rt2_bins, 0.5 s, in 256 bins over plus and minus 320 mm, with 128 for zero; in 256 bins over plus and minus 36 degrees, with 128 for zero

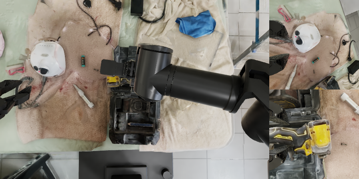R 392 -40 57, 2 8 -100, 99 -13 1, 53. L 361 337 178, 49 -28 -82, -48 -88 1, 32. Camera 292 -6 860, 8 -4 -100, -1 -100 4

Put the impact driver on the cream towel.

0 128 128 130 129 126 128 220 128 128 128 128 128 128 167
